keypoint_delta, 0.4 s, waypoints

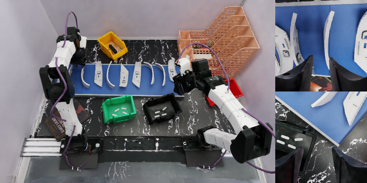R 221 786 465, -41 76 51, 79 2 61, 50. L -324 824 629, -13 93 34, 99 16 -4, 27. Camera 946, 1 87 49, 100 -1 0

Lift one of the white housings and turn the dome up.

R474494501503515442451509461 L495496502497499501506500502
